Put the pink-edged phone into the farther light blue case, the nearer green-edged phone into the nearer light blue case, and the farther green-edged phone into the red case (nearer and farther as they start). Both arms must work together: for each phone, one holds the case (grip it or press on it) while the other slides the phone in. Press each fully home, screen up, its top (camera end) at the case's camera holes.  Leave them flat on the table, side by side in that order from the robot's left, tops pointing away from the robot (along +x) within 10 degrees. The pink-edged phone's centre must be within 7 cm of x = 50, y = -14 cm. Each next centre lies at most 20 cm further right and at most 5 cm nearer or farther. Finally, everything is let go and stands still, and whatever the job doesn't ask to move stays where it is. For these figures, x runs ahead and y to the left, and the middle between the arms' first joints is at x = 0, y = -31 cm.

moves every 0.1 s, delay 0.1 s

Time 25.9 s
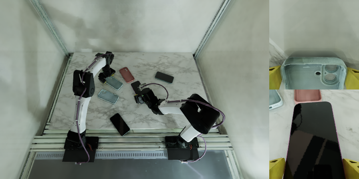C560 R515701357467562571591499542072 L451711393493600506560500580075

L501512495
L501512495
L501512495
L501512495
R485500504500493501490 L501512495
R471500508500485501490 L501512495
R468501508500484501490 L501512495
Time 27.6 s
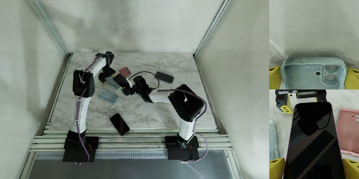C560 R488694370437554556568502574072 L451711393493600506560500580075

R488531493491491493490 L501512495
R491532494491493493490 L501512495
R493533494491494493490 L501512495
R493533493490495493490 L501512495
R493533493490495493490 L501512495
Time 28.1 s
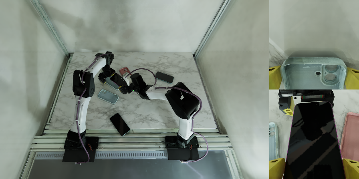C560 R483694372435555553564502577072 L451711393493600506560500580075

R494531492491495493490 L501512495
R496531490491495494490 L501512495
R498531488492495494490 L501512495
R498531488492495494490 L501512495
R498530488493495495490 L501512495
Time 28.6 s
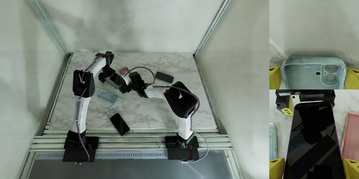C560 R482695374437558551564502577072 L451711393493600506560500580075

R498529488493495495490 L501512495
R499525489493496496490 L501512495
R500516492495497497490 L501512495
R499506495 L501512495
R498500499 L501512495
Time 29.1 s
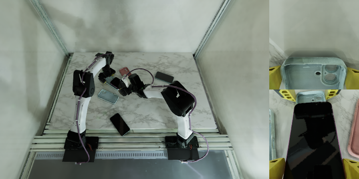C560 R482703371438564545562505578072 L451711393493600506560500580075

R499498500 L501512495
R499498501 L501512495
R499498501 L501512495
R500498501 L501512495
L501512495
L501512495
L501512495
R494498503498501497490 L500516492496501501500
R488497505495501494490 L499521490494501501500
R484498508493501492490 L499525487493501501500
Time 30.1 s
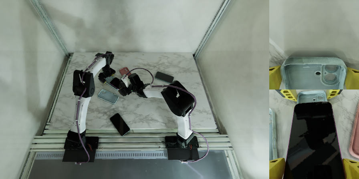C560 R481701372438565544561505579072 L451711393493600506560500580075

R486504505492501489490 L498529485491500502500
R492515502490502487490 L498533483490500502500
R497521501490503487490 L497536481489500502500
R502522499492503488490 L497538480488500502500
R503520498493503490490 L497537480488500502500
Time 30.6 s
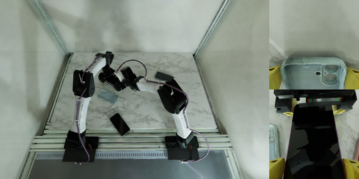C560 R472698377441571540560506579072 L451711393493600506560500580075

R502517498495502492490 L497537480488500502500
R499513501496502494490 L497537480488500502500
R499512500497502495490 L497537480488500502500
R499511501498502495490 L497537480488500502500
R499511501498502495490 L497537480488500502500
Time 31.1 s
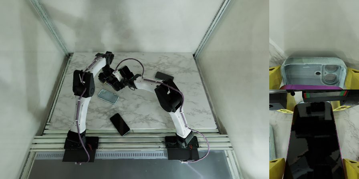C560 R471701378445575537561506579072 L451711393493600506560500580075

R499510501498502496490 L497537480488500502500
R501510500498502496490 L497537480488500502500
R503509498498502496490 L497537480488500502500
R503509497499502496490 L497537480488500502500
R503508498499502496490 L497537480488500502500
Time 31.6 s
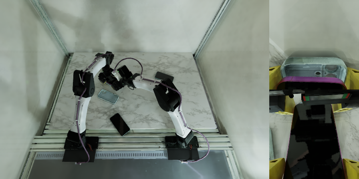C560 R470702379446576536561506579072 L451711393493600506560500580075

R503508498499502496490 L497537480488500502500
R503507498499502497490 L497537480488500502500
R503506498499502498490 L497537480488500502500
R502504499 L497537480488500502500
R501503499 L497537480488500502500
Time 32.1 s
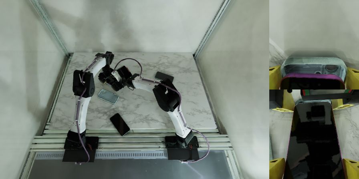C560 R470703379448577537562505578072 L451711393493600506560500580075

R501503499 L497537480488500502500
R501503499 L497537480488500502500
L497537480488500502500
L497537480488500502500
L497537480488500502500
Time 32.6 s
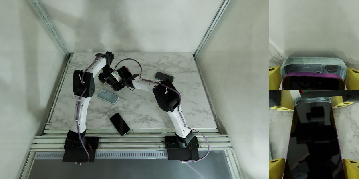C560 R470703379449577537563505578072 L451711393493600506560500580075

R498502502499499500490 L497537480488500502500
R495502505 L497537480488500502500
R493501507499498501490 L497537480488500502500
R494500506 L497537480488500502500
R495500506 L497537480488500502500
R495501506499498502490 L497537480488500502500
R494502507 L497537480488500502500
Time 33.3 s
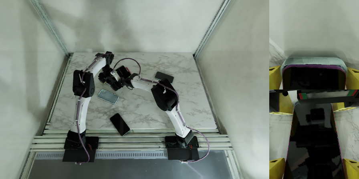C560 R468704381448577537562505578072 L451711393493600506560500580075

R495501505 L497537480488500502500
R496501503 L497537480488500502500
R497501503 L497537480488500502500
R497501504 L497537480488499502500
R497501504 L497537480488499502500
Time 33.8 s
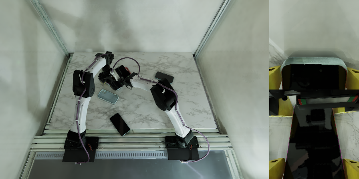C560 R467704381448577536562505578072 L451711393493600506561500579075

R497501503 L497537480488499502500
R497502502 L497537480488499502500
R496502502 L497537480488499502500
R496502502 L497537480488499502500
R496501502 L497537480488499502500
R497501502 L497537480488499502500
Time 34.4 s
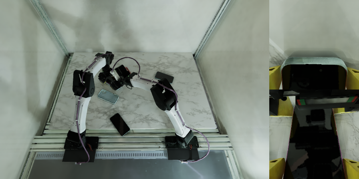C560 R467704382448578535562506578072 L451711393493600506561500579075

R497501502 L497537480488499502500
R497501502 L497537479488499502500
R497506502503499504490 L497537480488499502500
R498510501504499506490 L497537480488499502500
R499513501505499507490 L497537480488499502500
R501514501506499507490 L498537478488498502500
